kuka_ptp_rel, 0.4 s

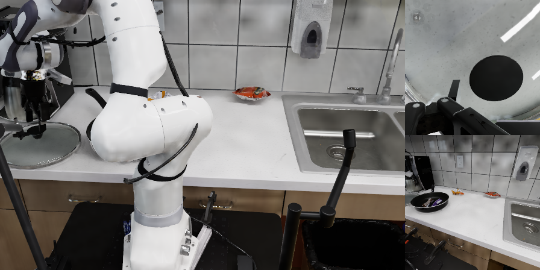R joints 30 30 18 -109 1 136 -97, 405 476 268, -13 9 -99, -64 -76 1, 86. Camera -715 -143 950, 85 5 -52, 7 -100 1

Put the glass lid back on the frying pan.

PTP_REL {A1 0.17, A2 0.53, A3 -0.16, A4 -0.01, A5 -0.07, A6 0.55, A7 -0.01}
